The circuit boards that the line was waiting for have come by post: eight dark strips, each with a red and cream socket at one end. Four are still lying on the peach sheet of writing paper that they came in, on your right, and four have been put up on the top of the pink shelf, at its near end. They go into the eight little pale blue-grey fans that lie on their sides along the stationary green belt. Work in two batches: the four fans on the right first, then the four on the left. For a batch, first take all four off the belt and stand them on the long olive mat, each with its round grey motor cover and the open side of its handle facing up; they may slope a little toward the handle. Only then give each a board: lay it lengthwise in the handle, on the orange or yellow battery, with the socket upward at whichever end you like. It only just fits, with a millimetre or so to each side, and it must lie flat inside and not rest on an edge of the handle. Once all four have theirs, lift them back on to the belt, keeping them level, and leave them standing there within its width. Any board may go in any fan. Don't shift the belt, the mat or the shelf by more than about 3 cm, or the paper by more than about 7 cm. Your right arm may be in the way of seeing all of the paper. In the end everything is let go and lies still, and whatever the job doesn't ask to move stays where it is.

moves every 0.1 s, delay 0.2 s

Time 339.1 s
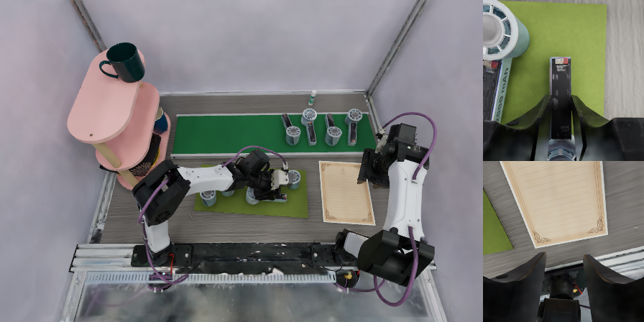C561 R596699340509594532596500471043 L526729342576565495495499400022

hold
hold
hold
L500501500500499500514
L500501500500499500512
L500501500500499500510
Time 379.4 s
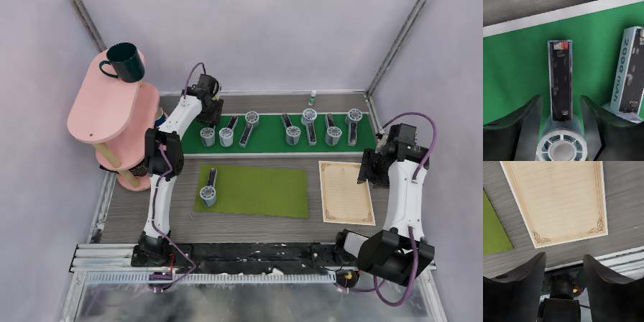C561 R596699340509594532596500471043 L463723424509589545598500480043

L514463450500495499509
L518479434497494499500
L516504418494494500500
L513515417495493500500
L505526419496492500500
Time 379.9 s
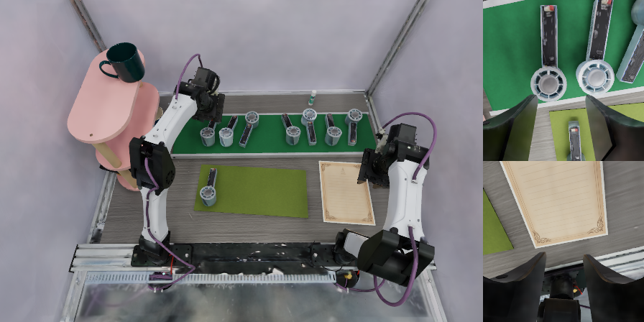C561 R596699340509594532596500471043 L466703411510586550598499483055

L501529423498492500500
L497537434499493500500
L495545441499494500500
L494550457498495501500
L493552468497495502500
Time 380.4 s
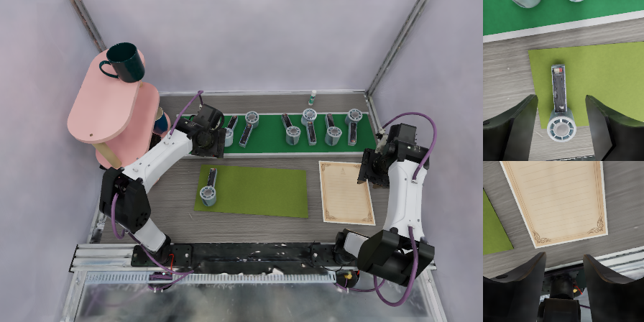C561 R596699340509594532596500471043 L468708372508588546599498486055

L496543484497496503500
L496536492497497503500
L498524498498498503500
L498519500498498503500
L498517499498498503500
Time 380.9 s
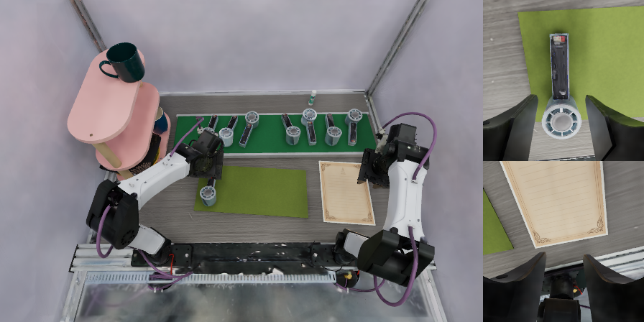C561 R596699340509594532596500471043 L466720360507589544599498488055

L497517498497498503500
L497518497497498503500
L497518496496499504500
L497517496496499504500
L498513498497499503500
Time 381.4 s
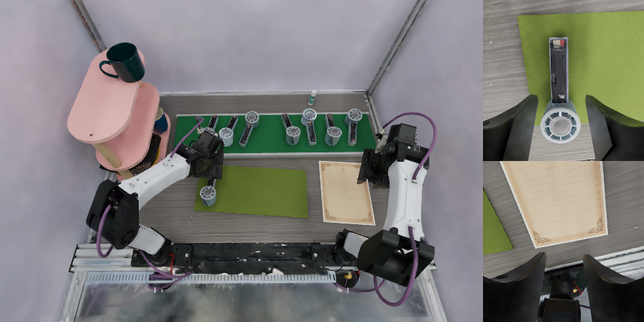C561 R596699340509594532596500471043 L466721361507589545599498489055

L498508498
L499503499
hold
hold
hold
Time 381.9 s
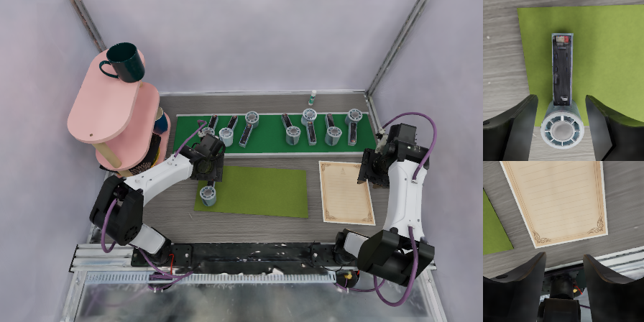C561 R596699340509594532596500471043 L465724360504590543600501490055

hold
L502503503501501499500
L504506506
L504515509502501498500
L504522509
L501526506500501499500
L501525505
L500518504500501500500
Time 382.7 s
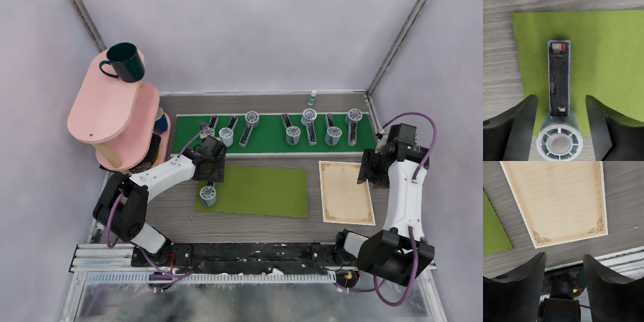C561 R596699340509594532596500471043 L466729361504590543600500491055

L499512503
L499505504
L499501503
L498500502
L498500502
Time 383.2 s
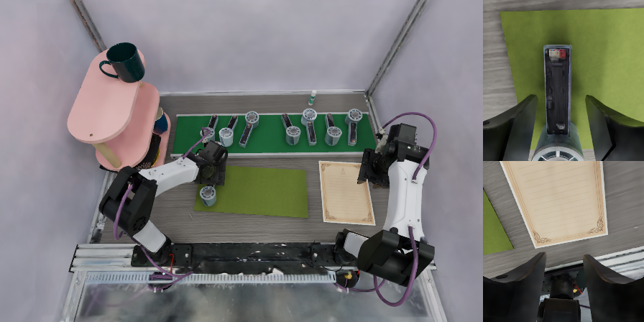C561 R596699340509594532596500471043 L466736362504590543600501490055

L498500501
L498501501
L497501501
L498501501
hold
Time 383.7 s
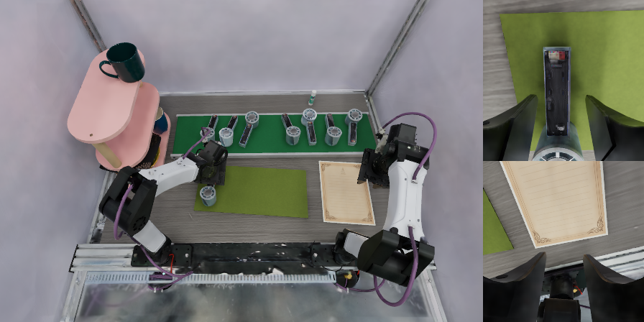C561 R596699340509594532596500471043 L466736362504590543600501490055

hold
hold
hold
L501500499499500499460
L501500499499500499460
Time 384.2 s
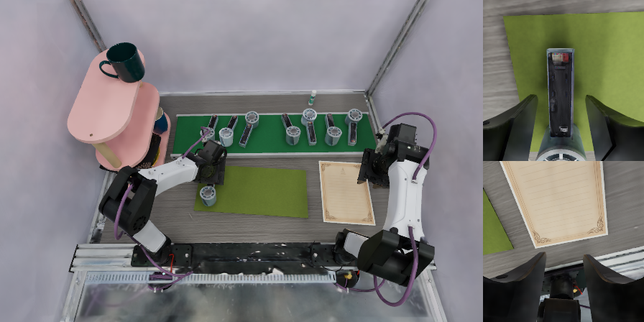C561 R596699340509594532596500471043 L465736362503590544599501490055

L501500499499500499471
L501500499499500500487
L501500499499500500487
L501500499499500500487
L499495496498500501490
L497490493497500501490
L495478495496501502490
L493467499495502502490
